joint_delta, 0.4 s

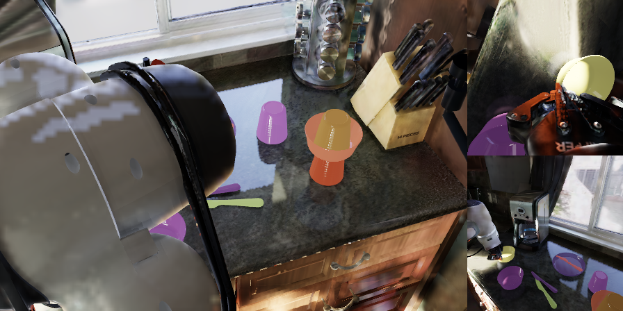R joints 3 -6 14 -159 20 168 57, 430 117 49, 22 13 -97, 83 49 26, 2. Camera -201 -12 860, 67 -20 -72, -29 -96 0

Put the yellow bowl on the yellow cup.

R500496499497500496500498
